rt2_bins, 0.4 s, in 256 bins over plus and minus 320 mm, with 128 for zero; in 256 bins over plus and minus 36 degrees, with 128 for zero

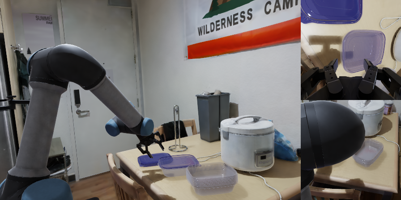R 506 319 122, 46 -19 -87, 81 -33 49, 60. Camera 19 -583 507, 46 88 -11, 88 -47 -6

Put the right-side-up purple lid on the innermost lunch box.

0 128 128 136 128 128 128 75
